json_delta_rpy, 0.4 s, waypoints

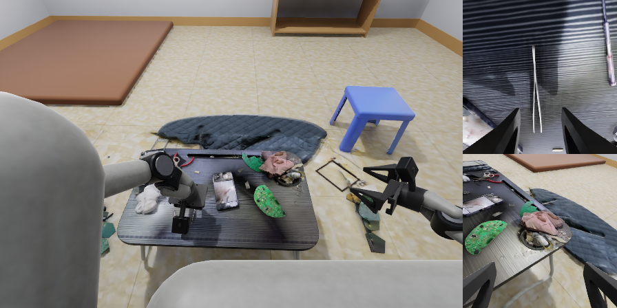R 442 -291 165, 67 69 -28, 74 -66 15, 79. L 456 179 29, 26 -4 -97, 13 99 0, 37. Base. Camera 61 59 656, 70 0 -71, 0 -100 0

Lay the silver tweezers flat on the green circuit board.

{"right": {"position": {"x": 0.2, "y": 0.0, "z": 0.3}, "rotation": {"roll": 0.0, "pitch": 0.0, "yaw": 0.1}, "grip": 0.89}, "left": {"position": {"x": 0.9, "y": -7.6, "z": -8.0}, "rotation": {"roll": -0.4, "pitch": 0.1, "yaw": 0.2}, "grip": 0.43}}
